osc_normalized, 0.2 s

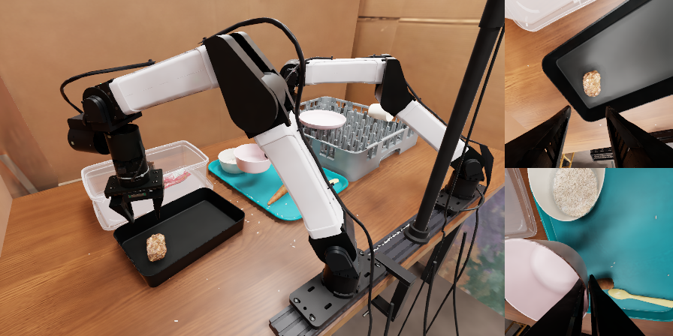R 394 116 107, 13 20 -97, -9 -97 -21, 4. L 312 509 112, -1 0 -100, -33 -95 0, 49. Camera -173 564 475, 72 -49 -50, -57 -82 -1

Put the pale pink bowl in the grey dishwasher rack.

[-0.029, -0.135, 0.059, -0.020, 0.015, -0.044, 1.00, -0.006, -0.150, -0.007, -0.001, 0.003, -0.083, -0.07]
